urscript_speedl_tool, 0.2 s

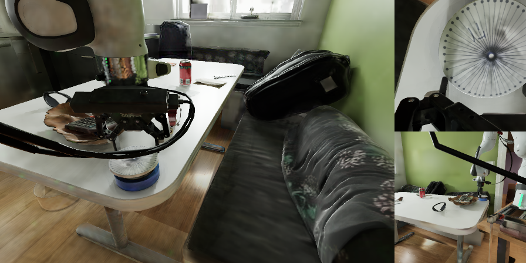R -130 268 364, 0 100 3, -100 0 -6, 88. Camera 307, 1 50 87, 100 -3 0

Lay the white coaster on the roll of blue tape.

speedl(in_tool([0.000, 0.000, 0.019, 0.00, 0.00, 0.00]), a=5)
rq_move(30)
